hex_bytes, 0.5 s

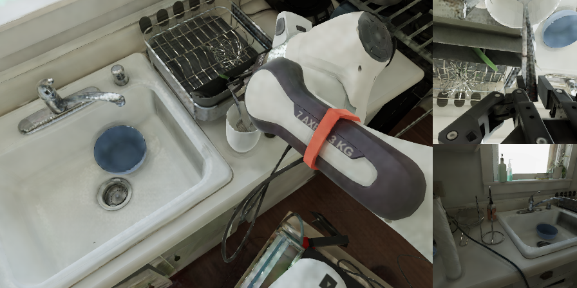R 46 568 443, -47 79 40, -67 -2 -74, 18. Camera 816, 0 89 46, 100 0 0

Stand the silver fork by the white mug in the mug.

8C77FE88380280D80AFFF
